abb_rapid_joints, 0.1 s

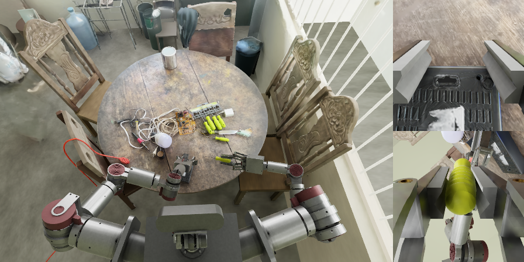R joints 95 -74 -69 -90 92 78 51, 365 -167 163, 31 92 -23, -63 2 -77, 21. L joints 26 97 6 -78 -23 80 -97, 445 17 28, 62 -17 -77, -27 -96 0, 50. Camera -112 -18 1276, 51 -1 -86, -5 -100 -1
T_ROB_R: MoveAbsJ [94.6,-74.4,-68.6,-89.9,91.5,78.5,51.0], vmax, fine, tool0;
T_ROB_R: g_MoveTo 21.2;
T_ROB_L: MoveAbsJ [26.1,96.7,6.0,-78.1,-23.5,79.8,-96.6], vmax, fine, tool0;
T_ROB_L: g_MoveTo 49.9;

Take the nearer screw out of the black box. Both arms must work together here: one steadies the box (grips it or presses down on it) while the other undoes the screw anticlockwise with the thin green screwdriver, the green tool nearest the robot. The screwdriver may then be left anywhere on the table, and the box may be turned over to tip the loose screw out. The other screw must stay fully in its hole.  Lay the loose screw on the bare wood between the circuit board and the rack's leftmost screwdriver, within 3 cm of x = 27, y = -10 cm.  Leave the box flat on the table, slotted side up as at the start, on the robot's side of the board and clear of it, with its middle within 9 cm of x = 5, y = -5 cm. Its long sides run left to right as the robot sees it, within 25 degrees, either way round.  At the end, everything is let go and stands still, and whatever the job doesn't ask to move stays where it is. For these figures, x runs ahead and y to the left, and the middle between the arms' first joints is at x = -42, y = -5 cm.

T_ROB_R: MoveAbsJ [93.1,-76.0,-68.0,-91.4,91.0,77.3,58.5], vmax, fine, tool0;
T_ROB_R: g_MoveTo 0.0;
T_ROB_L: MoveAbsJ [27.0,96.2,6.4,-80.8,-22.2,81.2,-97.4], vmax, fine, tool0;
T_ROB_L: g_MoveTo 49.5;
